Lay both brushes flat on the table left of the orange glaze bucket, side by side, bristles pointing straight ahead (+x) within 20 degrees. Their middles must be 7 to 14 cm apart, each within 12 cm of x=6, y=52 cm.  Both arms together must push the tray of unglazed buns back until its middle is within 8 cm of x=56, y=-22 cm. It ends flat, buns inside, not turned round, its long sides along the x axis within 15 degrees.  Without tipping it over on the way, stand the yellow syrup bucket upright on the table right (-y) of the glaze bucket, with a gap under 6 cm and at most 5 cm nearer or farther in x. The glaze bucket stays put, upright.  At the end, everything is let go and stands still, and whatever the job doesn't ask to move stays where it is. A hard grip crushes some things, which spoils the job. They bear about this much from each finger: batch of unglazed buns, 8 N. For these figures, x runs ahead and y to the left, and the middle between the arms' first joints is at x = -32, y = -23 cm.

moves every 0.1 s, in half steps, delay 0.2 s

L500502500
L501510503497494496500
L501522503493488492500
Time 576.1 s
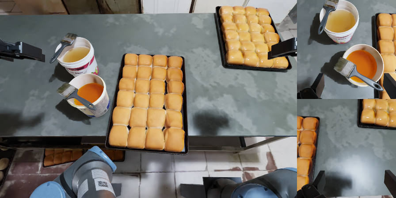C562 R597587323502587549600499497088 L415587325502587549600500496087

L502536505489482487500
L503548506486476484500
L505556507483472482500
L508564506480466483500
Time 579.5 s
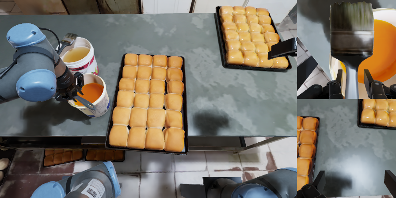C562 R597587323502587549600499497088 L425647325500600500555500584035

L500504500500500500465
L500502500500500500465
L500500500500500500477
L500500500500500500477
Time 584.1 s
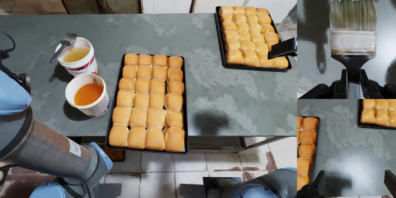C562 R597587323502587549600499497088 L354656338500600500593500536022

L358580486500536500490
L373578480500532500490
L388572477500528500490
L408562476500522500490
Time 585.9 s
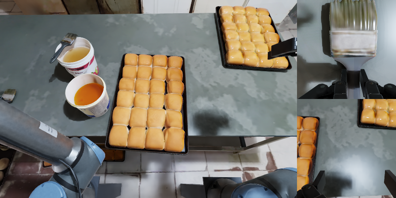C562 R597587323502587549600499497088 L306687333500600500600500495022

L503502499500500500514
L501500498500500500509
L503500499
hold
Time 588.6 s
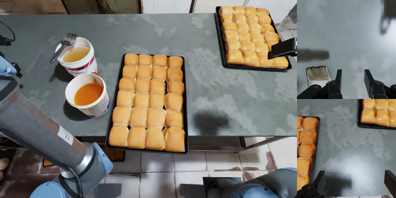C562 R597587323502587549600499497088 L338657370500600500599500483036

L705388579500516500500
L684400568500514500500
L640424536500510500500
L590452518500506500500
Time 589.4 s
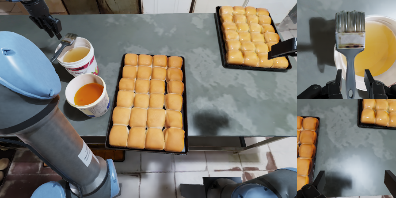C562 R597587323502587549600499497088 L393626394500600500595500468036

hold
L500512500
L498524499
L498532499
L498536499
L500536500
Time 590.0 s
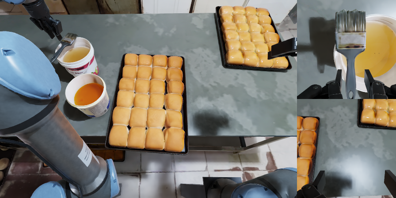C562 R597587323502587549600499497088 L393628394500600500595500468036

L499538497
L499536497
L498536499
L500536500
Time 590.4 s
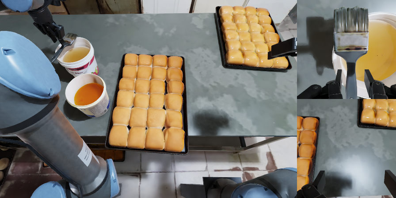C562 R597587323502587549600499497088 L393633394500600501595500468036

L498536499
L499534497
L498530499
L500528500
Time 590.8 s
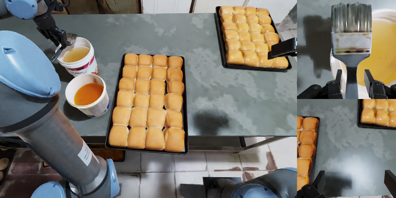C562 R597587323502587549600499497088 L393639394500600501595500468036

L500518500498500499463
L500510500498500499463
L500504500498500499464
L499502502500500500478
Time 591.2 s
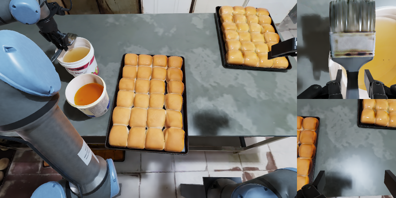C562 R597587323502587549600499497088 L393644393500600500595500468036

L500502500500500500478
L500502500500500500478
hold
hold
hold
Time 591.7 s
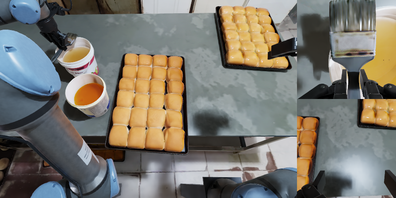C562 R597587323502587549600499497088 L392644394500600500595500468022

hold
L500490500
L500478500
L500466500
L499462502
L499458502
L499460502
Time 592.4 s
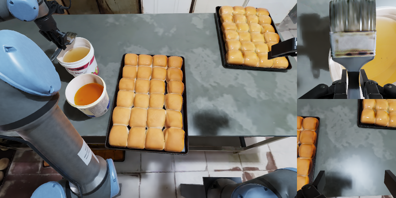C562 R597587323502587549600499497088 L393641393500600499595499468022

L499470502
L499482502
L499492502
L499492502
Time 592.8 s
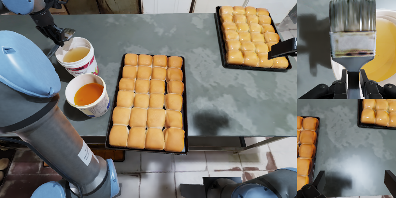C562 R597587323502587549600499497088 L393636393500600499595499468022

L499492502
L499494502
hold
hold
hold
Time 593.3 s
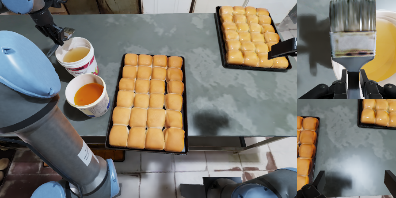C562 R597587323502587549600499497088 L393635393500600500595500468022

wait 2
L446500469500496500490
L355500403500486500490
L320504370500482500490
L385504410500488500490
L468504471
hold
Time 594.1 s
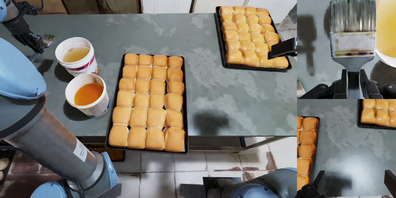C562 R597587323502587549600499497088 L370635378500600500597500475022

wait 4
L486516492
L445554471500494500490
L395608433500488500490
L359654391498482499490
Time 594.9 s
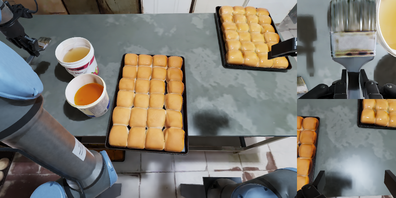C562 R597587323502587549600499497088 L367637376500600500597500476022

L351674358498482499490
L367674337498480499490
L396658334500480500490
L430626354500484500490
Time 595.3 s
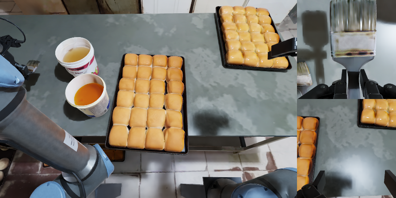C562 R597587323502587549600499497088 L346659360500600500599500485022

L461580402500490500490
L485536456
L497512489
hold
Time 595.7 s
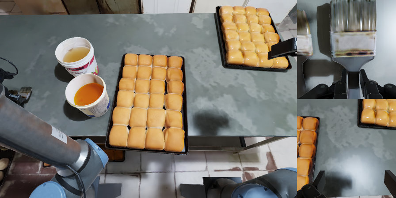C562 R597587323502587549600499497088 L331683333500600500600500495022

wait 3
L501510498
L500518500
L500524500
L500522500
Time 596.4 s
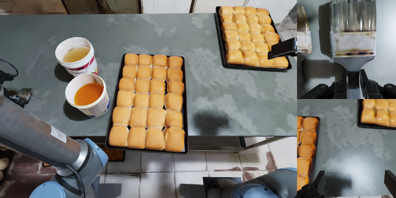C562 R597587323502587549600499497088 L331685332500600500600500495022

L500516500
L500508500500500500514
L500504500500500500514
L500500500500500500514
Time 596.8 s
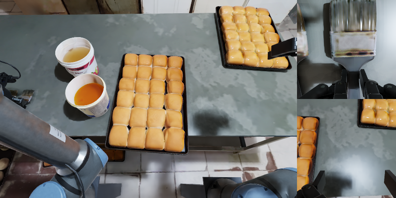C562 R597587323502587549600499497088 L331688332500600500600500495022

L500500500500500500510
hold
hold
hold
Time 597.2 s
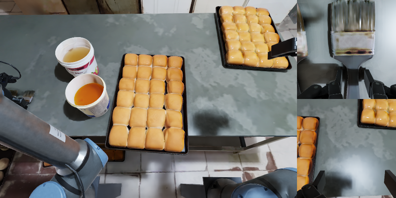C562 R597587323502587549600499497088 L331688332500600500600500495036

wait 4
L500488500
L500476500
L499464502
L497464501
L497464501
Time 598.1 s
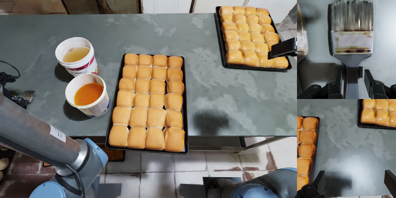C562 R597587323502587549600499497088 L331686332500600500600500495036

L500478500
L499488502
hold
hold
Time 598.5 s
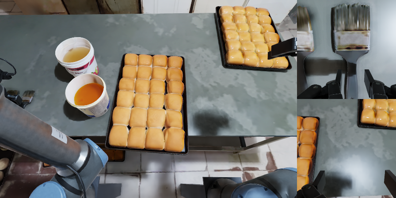C562 R597587323502587549600499497088 L331681332500600500600500495036

L507492499
L530476500
L562454499
L598434495
L626418488502500501500
L651412476
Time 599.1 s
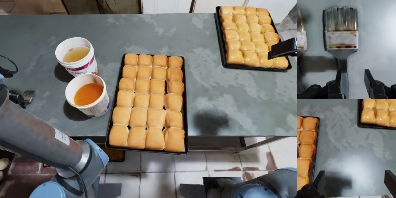C562 R597587323502587549600499497088 L338676332500600500600500495036

L670412466504500500500
L683420450
L690430436504502500500
L688446423
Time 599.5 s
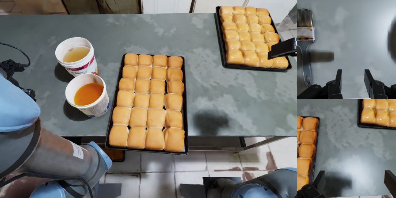C562 R597587323502587549600499497088 L361663329500600501600500495036

L682466413504502500500
L669482408
L652496406
L631508411503500499500
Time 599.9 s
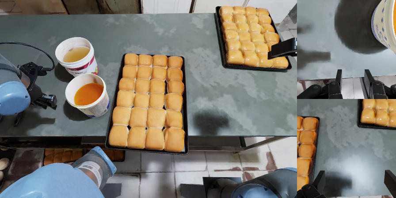C562 R597587323502587549600499497088 L395652316500600503600501494036

L608518419
L586520432
L561518449
L536512467
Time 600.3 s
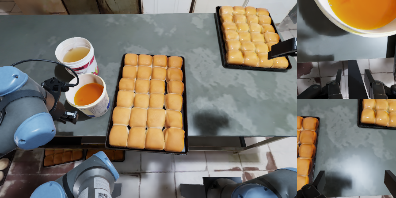C562 R597587323502587549600499497088 L422653298500600505600500494036

L515508485
L505502496
hold
hold
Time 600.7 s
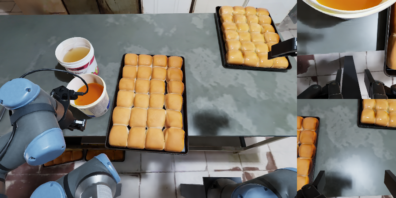C562 R597587323502587549600499497088 L428655293500600505600500494036

hold
L505502498
L520508497
L544514494
L566522490
L585528481502502501500
L596534472
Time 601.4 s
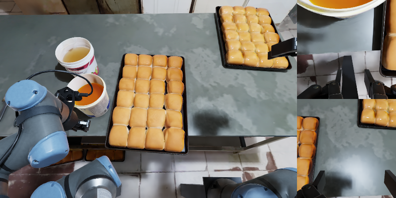C562 R597587323502587549600499497088 L431656292500600505600500494036

L605536460
L607536448
L602536436503500499500
L594536430
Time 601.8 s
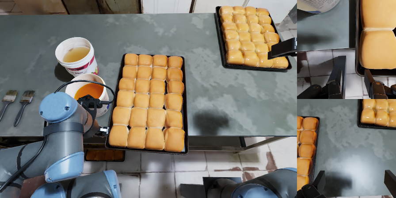C562 R597587323502587549600499497088 L448661288500600506600501493036

L581534428
L567530429503500499500
L552526437
L538520450
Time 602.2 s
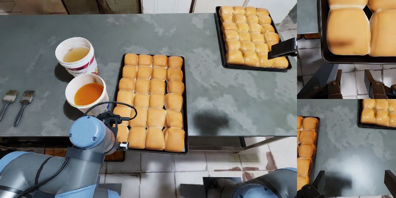C562 R597587323502587549600499497088 L467668274500600508600500493036

L521512468
L508506484
L502502496
hold
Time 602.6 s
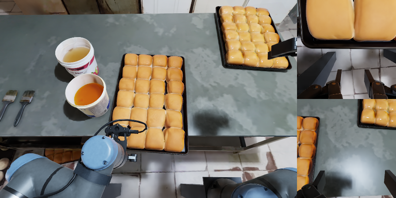C562 R597587323502587549600499497088 L473671266501600509600500493036

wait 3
R493504501
R476518503498500504500
R448536504494498506500
R419556503490498510500
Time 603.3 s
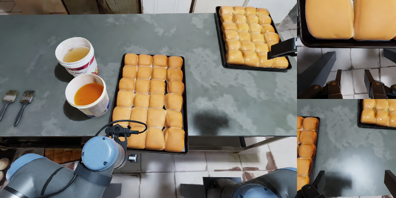C562 R596587323502587549600499497088 L474671266501600509600500493036

R390574498486496513500
R372592489484498514500
R357604476482498513500
R348614458480498512500
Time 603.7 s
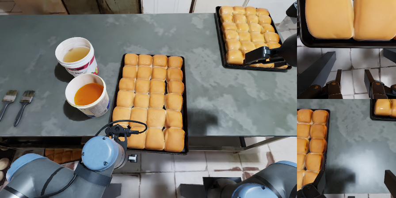C562 R584595323497590544600504498088 L474671266501600509600500493036

R347622439478498511500
R350626420477498508500
R361628404476500503500
R376628389478500499500
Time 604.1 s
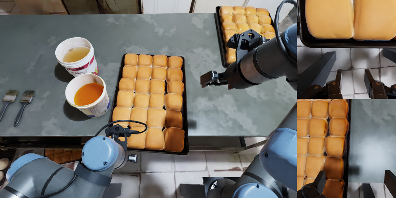C562 R554618315489594531599513498088 L474671266501600509600500493036

R395628378480502496500
R414624375480502494500
R434616377484502492500
R456608382487502491500
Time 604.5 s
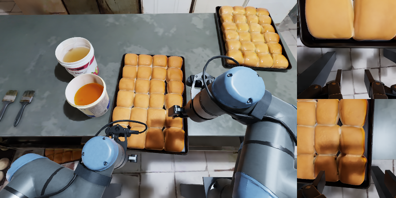C562 R532642295489598518599512496088 L474671266501600509600500493036

R472598390492502489500
R487584405494502490500
R495572420496502491500
R502558437498502492500
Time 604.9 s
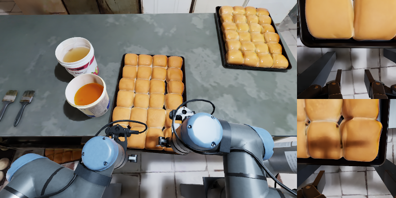C562 R525659276495599511600506494088 L474671266501600509600500493036

R504544454498502495500
R503526472
R502512488
hold
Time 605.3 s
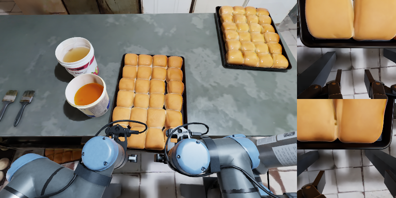C562 R524670263500600509600501493088 L474671266501600509600500493036

hold
hold
hold
R502510505498500499460 L502510505500502500463
R505520512498500499460 L503520511500502500463
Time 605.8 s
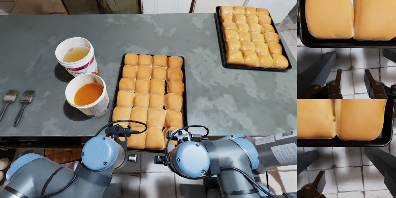C562 R525672262500600509600500493088 L474671266501600509600500493036

R508528515501502498460 L506528514500502500464
R509528514501502498460 L507528517500500500480
R505522512500502500460 L507522513
R505522512500500500460 L505522512
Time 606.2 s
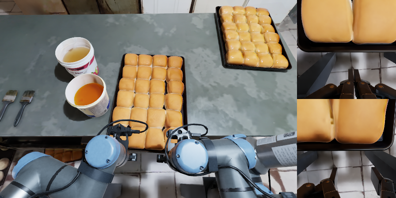C562 R525674263500600508600500493053 L474674267501600509600500492003

R505524512500500500467 L505522512
R508528515501502498483 L505528516500502500500
R508528515500502500493 L507528517
R505522512 L504522514
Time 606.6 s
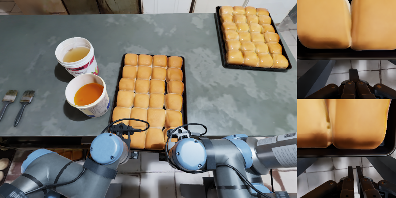C562 R526679266501600509600500492004 L475679270501600509600500492000

R505518516 L504518518
R504516522 L504514522
R505518530 L505516530
R503516529 L505512530
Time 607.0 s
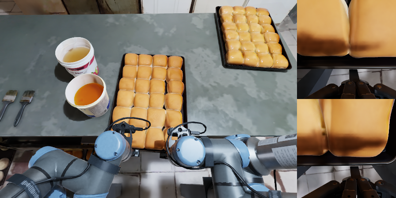C562 R527683268500600509600500491000 L476683273500600508600500491000

R505510530 L503506533
R504504531 L503500533
R502500535 L504498536
R500500534 L504498536
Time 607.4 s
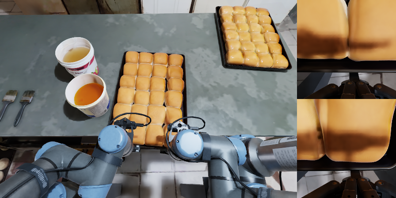C562 R528686273501600508600500491000 L476686278500600508600500491000

R500498534 L504498536
R500498534503500499500 L504498536
R502498535 L504498536503500499500
R502500530 L502498530
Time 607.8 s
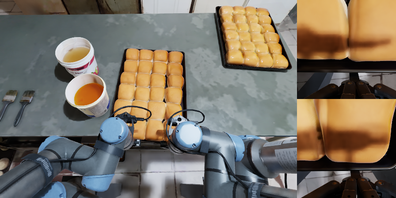C562 R528686279501600508600500491000 L477686284500600508600500491000

R502500530 L502496530
R499500531 L501496532
R500500534 L504498536
R500500534 L504498536
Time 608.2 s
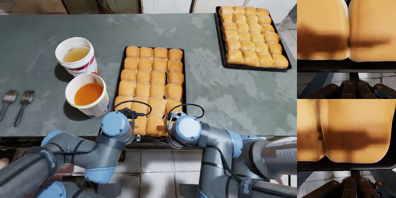C562 R528686285501600509600500491000 L477686289500600509600500491000

R502498535502498501500 L504498536503500499500
R502498535 L503496538
R502498535 L503498538
R500500530 L502498530
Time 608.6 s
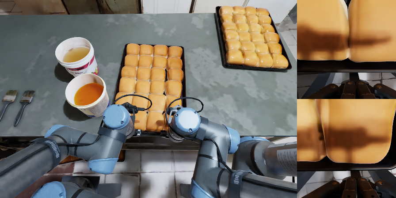C562 R529686291501600510600500492000 L477686295501600510600500491000

R500500530 L502498530
R502500530 L502498530
R502500535503500499500 L504498536503498499500
R502500535 L504498536
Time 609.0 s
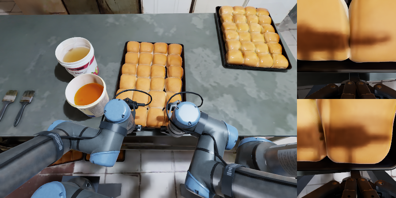C562 R529686296501599510600500492000 L478686300501599510600500492000

R501500537 L504496536
R501498537 L501496537
R502498535 L502498535
R501498528 L502498530
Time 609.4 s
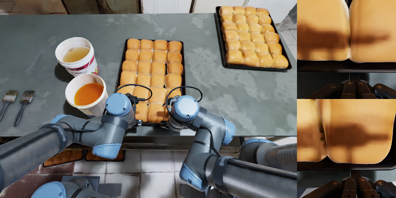C562 R529686302501599511600500492000 L478686306501599511600500492000

R500500530 L502498530
R500500530 L501498532
R502500535503498499500 L502498535
R502500535 L504498536503500499500
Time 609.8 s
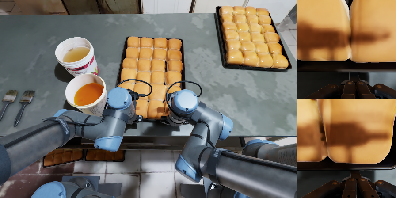C562 R530685307501599511600500492000 L478686311501599511600500492000

R501500537 L504498536
R501500537 L503498538
R502498535 L501498537
R503500529 L502498530
